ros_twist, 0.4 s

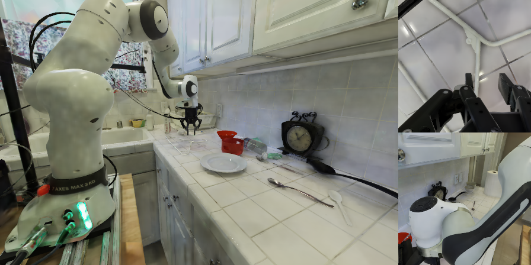R 500 429 74, 0 0 -100, 88 -47 0, 33. Camera 114 -493 319, 42 88 -23, 90 -43 1

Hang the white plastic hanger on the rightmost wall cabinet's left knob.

twist: {linear: {x: -0.002, y: 0.001, z: -0.068}, angular: {x: 0.00, y: 0.00, z: 0.00}}
gripper: {position: 0.034}
